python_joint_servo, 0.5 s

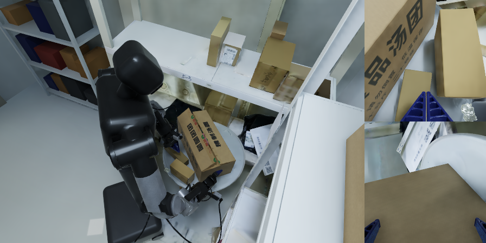R joints -13 -33 51 -57 -45 -34 5, 403 -197 98, 89 32 -34, -36 1 -93, 103. L joints -11 46 -59 -121 14 41 77, 224 14 159, 33 -59 -74, -86 -51 1, 4. Camera 17 -617 1228, 22 61 -76, 94 -34 0
right.servo_j([-0.229, -0.584, 0.897, -0.988, -0.782, -0.599, 0.079])
right.gripper.move(0.103)
left.servo_j([-0.187, 0.796, -1.028, -2.120, 0.245, 0.724, 1.352])
left.gripper.move(0.004)

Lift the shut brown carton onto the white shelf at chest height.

left.servo_j([-0.017, 1.204, -0.943, -1.904, 0.325, -0.052, 1.410])
left.gripper.move(0.000)
